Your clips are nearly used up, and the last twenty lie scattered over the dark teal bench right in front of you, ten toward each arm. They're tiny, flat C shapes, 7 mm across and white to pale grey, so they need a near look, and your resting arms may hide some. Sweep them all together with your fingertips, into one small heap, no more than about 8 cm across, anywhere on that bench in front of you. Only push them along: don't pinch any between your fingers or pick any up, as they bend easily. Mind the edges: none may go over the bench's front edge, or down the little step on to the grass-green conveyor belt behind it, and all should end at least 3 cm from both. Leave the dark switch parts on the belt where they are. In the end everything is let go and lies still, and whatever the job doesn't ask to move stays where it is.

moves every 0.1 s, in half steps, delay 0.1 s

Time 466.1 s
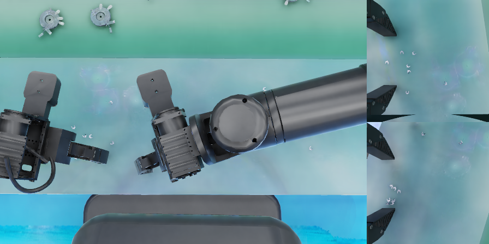C581 R494713267492600496594508532098e581626276 L444715270508600498598491483100e368609242

R593488561501512499500 L536502541501460501500
R611494574501516499500 L544500529501460501500
R500500500500500500500 L500500500500500500500
R500500500500500500500 L500500500500500500500
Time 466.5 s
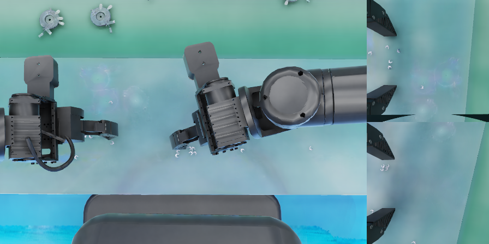C581 R510712277493600497597507525098e594619272 L449715277508600501600492500100e370611247

R501498493 L485502519502484504500
R529500521503506497500 L502500507501492501500
R502498504
L503500497
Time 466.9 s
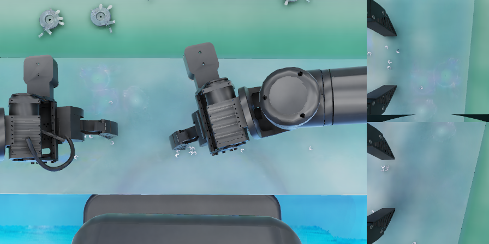C581 R510712276492600496596509525098e594620272 L448715278507600502600493504100e370611247

L503500497
L501500496
L494496495499498499500e494498489
L480492490497494497500e486492471
L474492490497492497500e484492464
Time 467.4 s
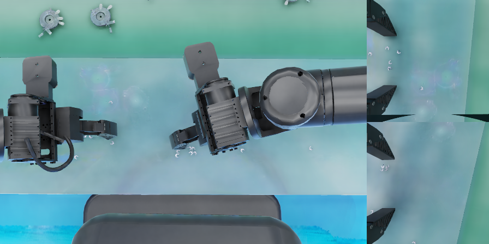C581 R510712276492600497596508525098e594619272 L447715278507600501600492506100e369610246

L486494495e491496481
L499496499
L504496498
L503496497
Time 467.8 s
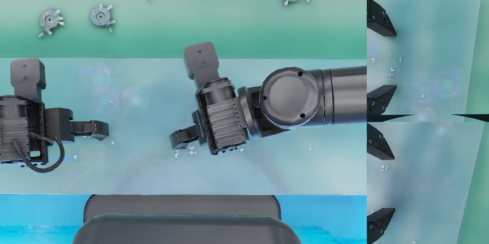C581 R510712276492600497596508525098e594619272 L444714277508600501599492508099e368610242

L501498499
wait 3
R509500505 L500504500
R517500511 L500508500
R538498524500504500500 L508506500
R557494536500508500500 L517502502
R582496553501512499500 L533500503501498501500
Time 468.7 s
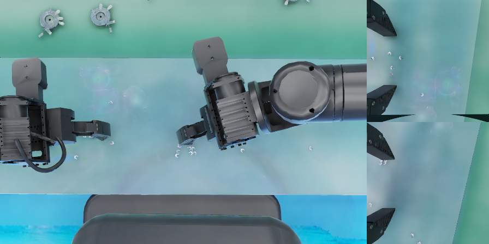C581 R515711279492600497597508524098e598617270 L445715277509600501599491509099e368610244

R596498564501514499500 L545500504
R606498570501516499500 L560500503
R606498570501516499500 L567500507499500499500
R589502560503514500500e534492466 L574498505499504499500
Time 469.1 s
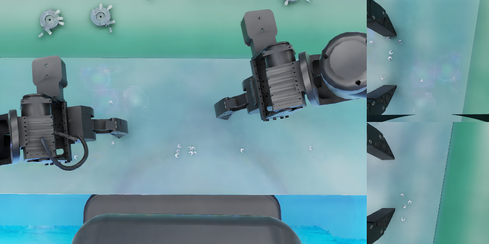C581 R534711291492600498598508516098e607612264 L455715278508600501599492510099e373613252

R572506549503510500500e523500472 L571500505500506500500
R545512528500506500500 L572500501501516501500
R529512519 L573500497501524501500
R513512507 L573500491501528499500
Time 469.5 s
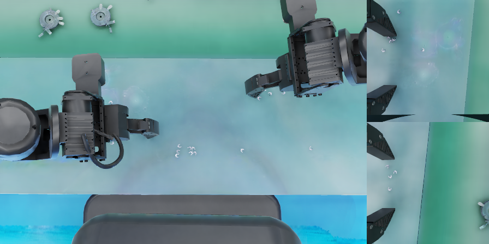C581 R546713300493600500599507510098e612610259 L469715278508600500600492502100e383616264

R506514500 L572502487500530500500
R501512496 L571502481500530500500
R500510497 L571500481500526500500
R499506499 L567500480500522500500
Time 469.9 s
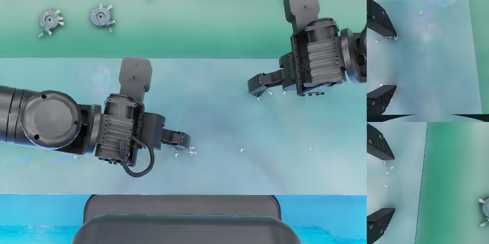C581 R547714300493600500599507510098e612611259 L484715274508600498598492481099e396618275

R498504496 L570498480501518499500
R498502496 L568500479500514500500
L567500477500510500500
L557500482501506499500
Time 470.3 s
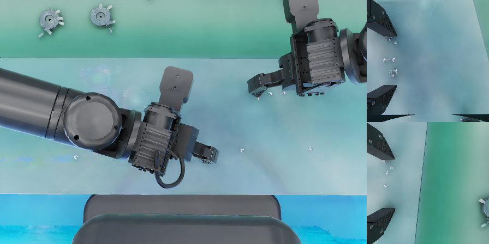C581 R547715300493600500599507510098e612611259 L497715270508600497595492470099e408621281

L547500484
L531500490
L521500495
L510500498
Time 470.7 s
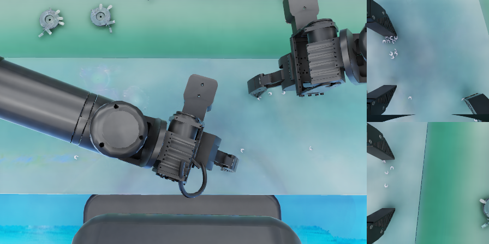C581 R547715300493600500599507510098e612611259 L505715267508600498594491468099e416624283

L506500500e509494505
Le507494504
hold
hold
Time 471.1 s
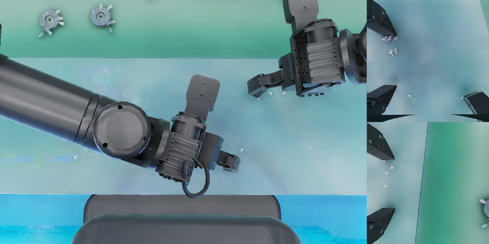C581 R547715300493600500599507510098e612611259 L506715267508600498594491468099e417623283

hold
R491500498500498500500 L492490503
R483498495500494500500 L482480505500502500500
R468500490500488500500 L454480512
R461500486500484500500 L436482517501504501500
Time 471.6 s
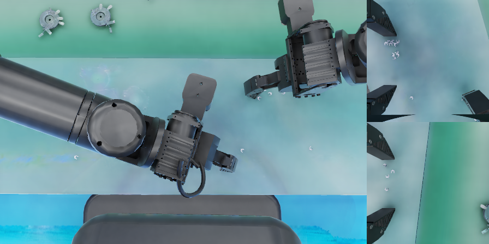C581 R545715299492600500599507512098e610612260 L503713267508600497594491467099e413621283

R448500480500482500500 L403490523501504501500
R441500479500480500500 L385496525500506500500
R435500473500474500500 L374500528500506500500
R435500467500468500500 L377498528500506500500
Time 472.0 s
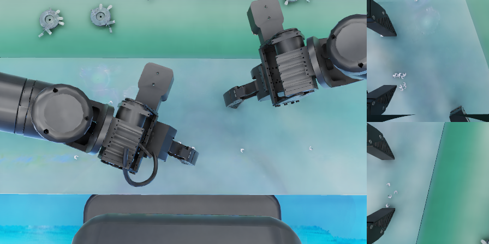C581 R534715296492600499596508525098e605613265 L483711272508600497593491463099e396613276

R436500460499464499500 L374498528500504503500
R437500459500464500500 L375498530501504501500
R440500456500464500500e457522523 L396504527
R443500450500464500500e457524520 L415508522501500501500
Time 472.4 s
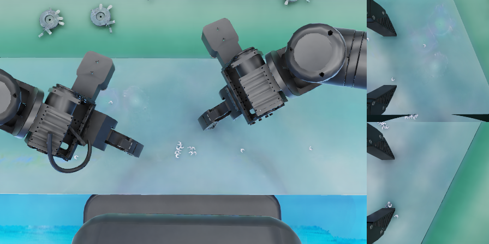C581 R521715288493600496587508548098e597616272 L459711276508600497591491459099e379606263

R441500446500466500500 L444510514
R445500444500468500500 L464512510500500500500
R448500444500478500500 L482512505
R449500446500488500500 L492512503
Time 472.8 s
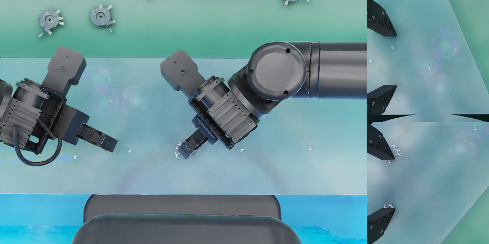C581 R510715277494600495575508566098e588620276 L449713279508600497590491458099e374605256

R445500447500502500500 L497510500
R443502450500512500500 L499510499
R449502458499516501500 L500506500
R455500469497518500500
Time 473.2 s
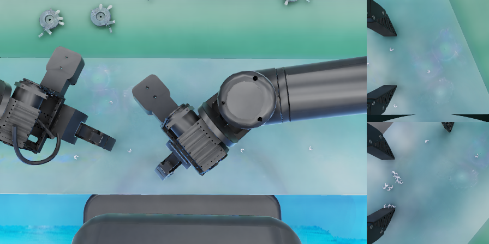C581 R499715268494600496577507563098e581625277 L448715279508600497590492458099e374605256

R468500482500512500500
R480500487
R491500495
hold
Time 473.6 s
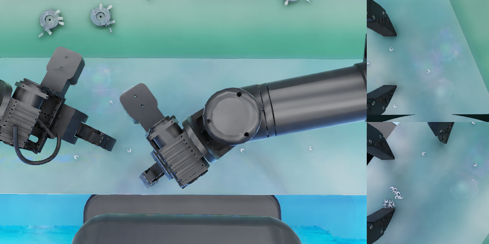C581 R493715264494600496581507558098e577629276 L448715279508600497590492458099e375605256

hold
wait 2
R513490504500502500500 L500490497499496501500
R523482505500506500500 L501480493499492501500
R551480509500514500500 L505478486500480500500
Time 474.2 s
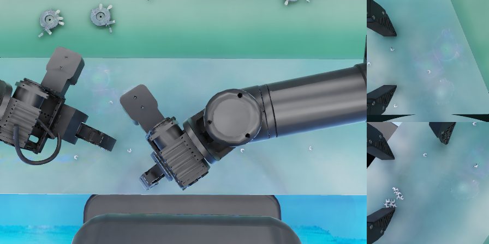C581 R494714263494600496581508557098e579628276 L448714279507600496591492460099e374606256

R573482510500520500500 L508480480501470499500
R608490515500528500500 L511488464501460499500
R630496516500534500500e623462431 L513496453499452499500
R642500514500536497500 L512504451497456497500
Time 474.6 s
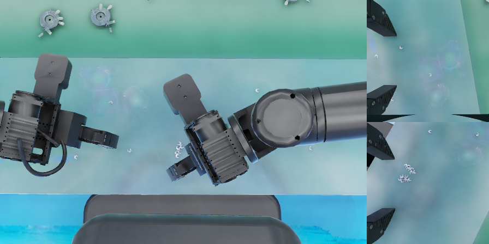C581 R511711266492600497589508544098e595624268 L449711275508600500598493484099e371607249

R641498512500536497500 L510506460499466499500
R639498514500536500500 L507510471497478500500
R642498516500536500500 L506510478497486500500
R621502513500530497500 L501512490500494500500
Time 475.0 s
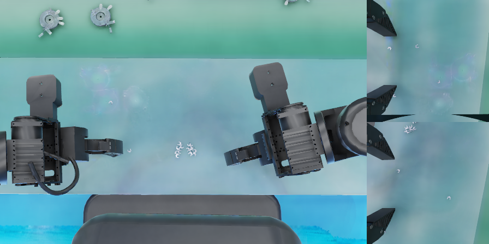C581 R538711268492600498598509520098e617615250 L451713269508600501599492507099e369610245

R598506511501526499500 L501512493
R563510506501516499500 L500508497
R545512504500510497500 L500506500
R518512498 L506502500
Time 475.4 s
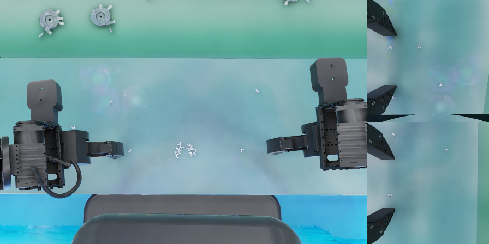C581 R555713271492600501600508505098e625608236 L451715268508600501599492508099e369611245

R510514498 L513500501
R501512496 L528498502
R500510497 L540498501500498500500
R501504499 L554498503
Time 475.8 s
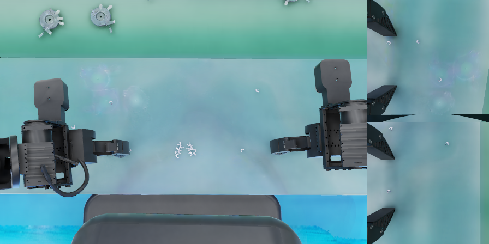C581 R557715270493600500600507504098e625608235 L455715269508600502599492509100e372613250

L567498504
L574498505
L572500507
L572500507
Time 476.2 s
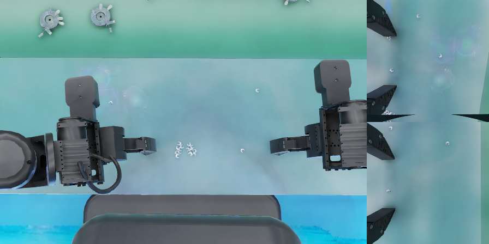C581 R557715270493600500600507504098e625608236 L468715269508600502599492509100e382617262

L572498507499502499500
L572498504499506499500
L572500504500510500500
L574500502500508500500
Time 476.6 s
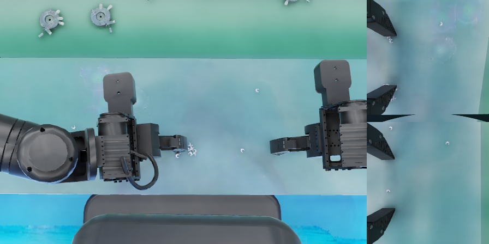C581 R557715270493600500600507504098e625608236 L483715270508600500599492506100e395622272

L574498502500506500500
L572498501500506500500
L571498503
L558498502e563500526
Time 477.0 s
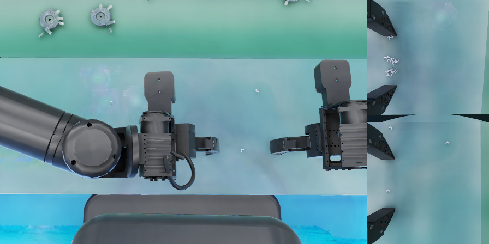C581 R557715270493600500600507504098e625608236 L497715270508600500600492501100e409626279

L548498501500502500500e553496522
L530498506
L519500506
L509498502
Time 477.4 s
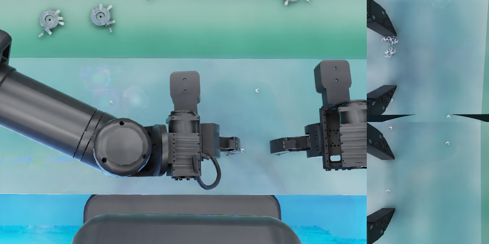C581 R557715270493600500600507504098e625608236 L506715270508600500600492500100e418627282

hold
hold
hold
L490490505500502500500
R500498500 L481480509500506500500
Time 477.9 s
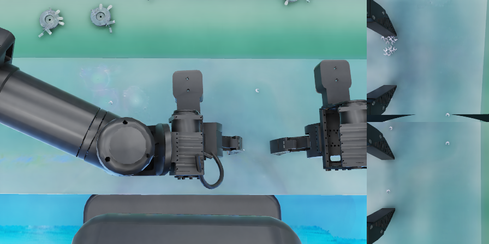C581 R557715270493600500600507504098e625608236 L507715270508600500600492500100e418626282

R490498499 L456478522500512500500
R480500498 L438480532501518499500
R460498499 L407490548503526500500
R446498497 L389496553501532501500e411424476
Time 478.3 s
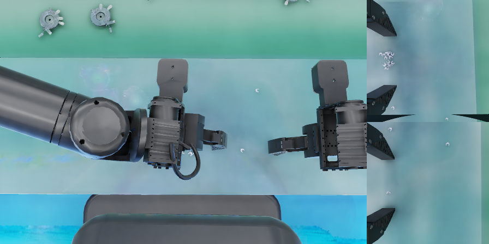C581 R555715270493600500600507503098e624609237 L497711274509600498599491488099e408619281

R430498496 L380498563501532501500
R422498496 L377498566503532503500
R418498495 L377500563503530503500
R418498495 L378500562501532501500
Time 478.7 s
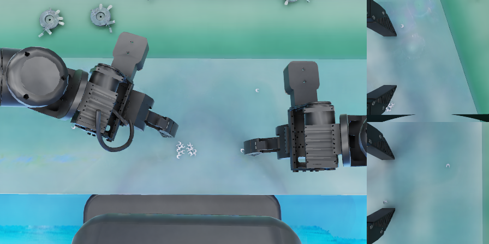C581 R543715270494600500600506503098e619615246 L474711285508600497592491463099e393606275

R416498497 L396502554501526501500
R418498498500500503500 L416506545501518501500
R418498501500502503500e449550538 L446510526501512501500
R416498499500504503500e444550535 L464510519500506503500
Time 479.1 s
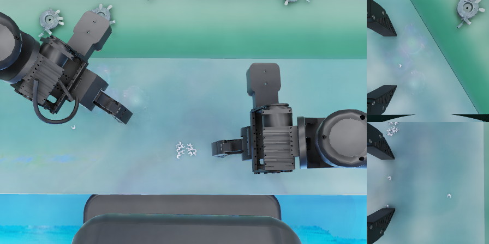C581 R528715269494600500600506503098e610622255 L456712294508600496584491447099e386601271

R414498500 L483512506
R415498501500504503500 L490512505
R417498502 L499510499
R418498501500504503500 L499508499
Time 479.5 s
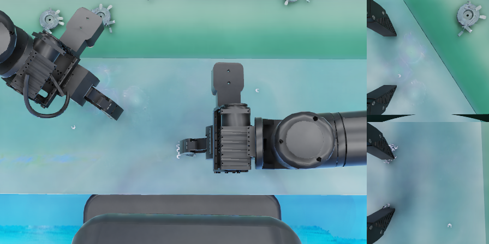C581 R513715270493600501600507500099e598630262 L452714296507600496583492445099e386601271

R419498502 L499506499
R421498501e427512539
R432498500e435502535
R443498502
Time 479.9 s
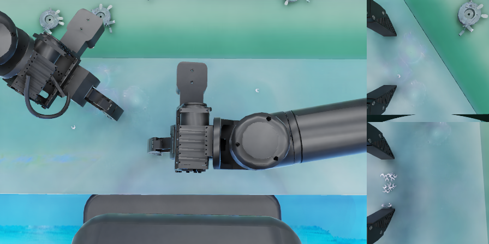C581 R498715270493600500600507498099e586635268 L452715296507600496583492445099e386601271

R462498503
R475498501
R487498502e485486516
R492498500e489486515
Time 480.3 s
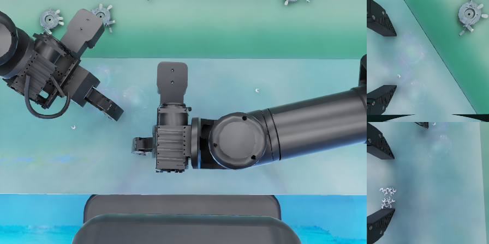C581 R492715270493600500600507498099e579635272 L452715296507600496583492445099e386601271

R497498500
hold
hold
R497498500
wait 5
R509490505500498500500 L508496500
R519480509500494500500 L518490498
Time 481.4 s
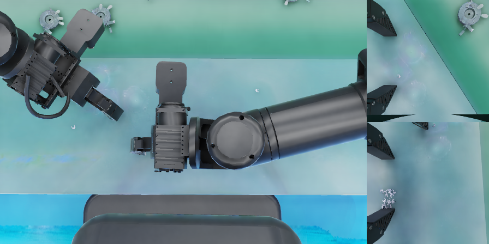C581 R491715270492600500600508498098e579633273 L452715296507600496583492445100e387601271

R546478526500484500500 L539494493
R567480540500476500500e558432507 L557498488
R600488559501468499500e578418498 L560502479
R622494568504458498500 L550504475
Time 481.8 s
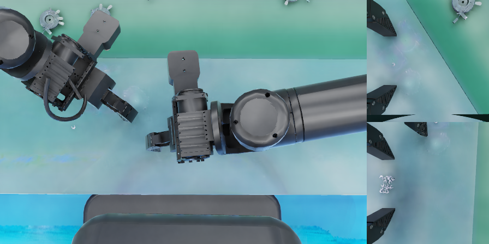C581 R501711274491600498599509514098e587624273 L460714294506600496583492445099e391602274

R636498573503458497500 L545502471
R635498575503458497500 L547500470
R634498576503458497500 L552498461499504499500
R635496572503458497500e540468474 L559498456
